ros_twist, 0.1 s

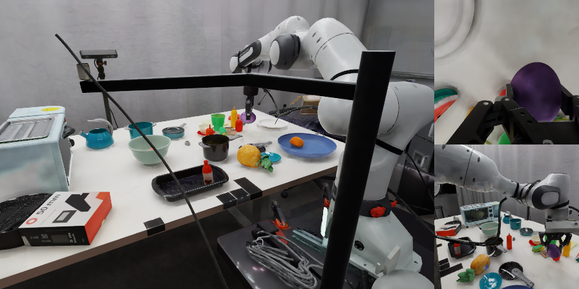R 761 -209 93, 3 0 -100, -74 67 -2, 55. Camera -338 570 485, 82 -44 -38, -48 -88 0

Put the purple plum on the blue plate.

twist: {linear: {x: 0.001, y: 0.001, z: -0.010}, angular: {x: 0.00, y: 0.00, z: 0.00}}
gripper: {position: 0.014}
